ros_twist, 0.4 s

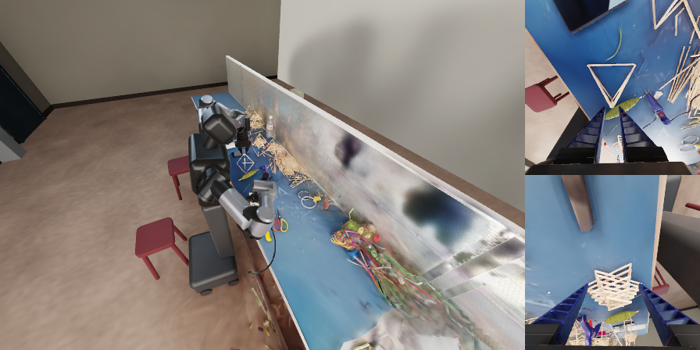R 224 -104 39, -6 33 -94, -98 17 12, 95. L 245 313 145, 1 0 -100, 97 -22 1, 28. Camera 28 -843 993, 22 70 -68, 95 -31 0

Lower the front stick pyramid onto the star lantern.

right_twist: {linear: {x: 0.041, y: -0.138, z: 0.115}, angular: {x: -0.12, y: -0.10, z: 0.39}}
right_gripper: {position: 0.096}
left_twist: {linear: {x: -0.001, y: 0.001, z: -0.041}, angular: {x: 0.01, y: 0.00, z: 0.01}}
left_gripper: {position: 0.022}
